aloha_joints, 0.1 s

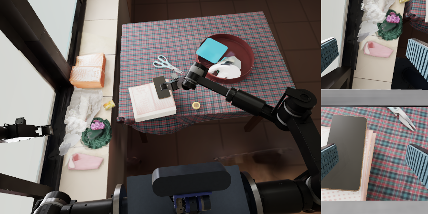R joints -9 89 -50 59 57 44, 654 -46 120, 57 13 -81, 25 -97 2, 83. L joints 130 8 114 -100 -120 157, 305 498 410, 32 -1 -95, 8 -100 3, 84. Camera -24 59 1212, 44 -2 -90, -10 -99 -2
[2.270, 0.132, 1.982, -1.742, -2.090, 2.732, 1.00, -0.157, 1.558, -0.874, 1.022, 0.994, 0.760, 0.98]

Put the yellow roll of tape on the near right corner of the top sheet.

[2.270, 0.132, 1.982, -1.742, -2.090, 2.732, 1.00, -0.202, 1.333, -1.074, 1.076, 0.992, 0.652, 1.00]
